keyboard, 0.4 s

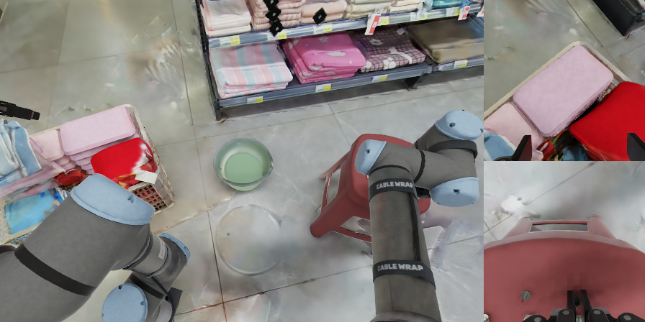R 451 739 328, 0 100 0, -95 0 30, 9. L -606 567 476, 14 88 46, 96 0 -28, 87. Camera 1171, 0 87 49, 100 0 0

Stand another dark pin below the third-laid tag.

R> f2 x8
